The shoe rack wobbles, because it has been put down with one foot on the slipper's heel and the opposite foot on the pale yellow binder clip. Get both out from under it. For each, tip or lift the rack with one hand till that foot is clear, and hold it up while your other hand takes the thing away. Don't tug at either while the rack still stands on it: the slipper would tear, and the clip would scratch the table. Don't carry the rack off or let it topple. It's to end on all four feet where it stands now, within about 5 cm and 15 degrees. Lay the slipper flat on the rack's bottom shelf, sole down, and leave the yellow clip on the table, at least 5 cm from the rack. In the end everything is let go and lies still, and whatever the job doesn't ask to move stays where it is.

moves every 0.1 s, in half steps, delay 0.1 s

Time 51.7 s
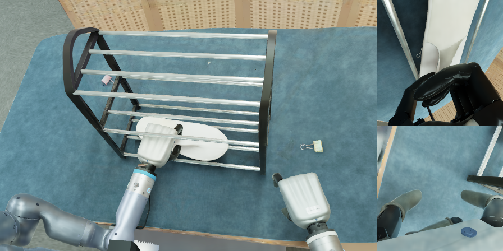C559 R529699315472592527479466592049e574624247 L466703360550577540515447583015e392659300

L503504520e510494511
L504504518
L504506516498498500490
L503504510
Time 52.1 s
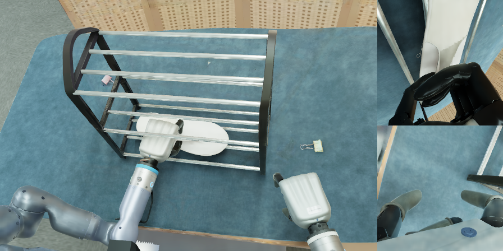C559 R529699315472592527479466592049e574624247 L466704363549578540514448584015e395657303

L503504508498500500490
L501508510496500501490
L501506508
L499502506
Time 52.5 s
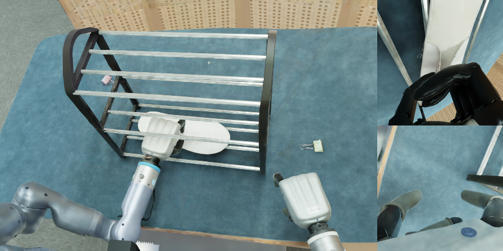C559 R529699315472592527479466592049e574624247 L467705364549579538514450585015e397656304

hold
hold
hold
hold
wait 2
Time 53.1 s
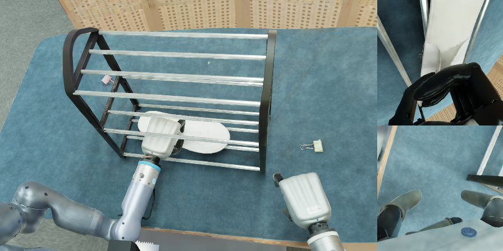C559 R529699315472592527479466592049e574624247 L467705365548579538514450586015e397656305

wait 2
L500500500500500500540
L500500500500500500540
L500500500500500500540
L500498500500500500522
